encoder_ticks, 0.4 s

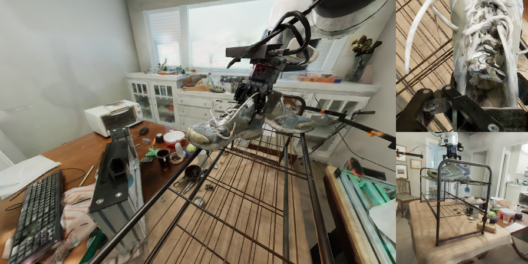R joints -23 -18 27 -138 25 130 116, 496 78 402, 17 20 -96, 79 -62 1, 71. Camera 431 458 567, 45 -73 -51, -85 -52 0
1782,1846,2357,481,2328,3529,3369,71

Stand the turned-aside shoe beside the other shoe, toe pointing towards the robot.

1784,1839,2350,501,2321,3492,3372,31
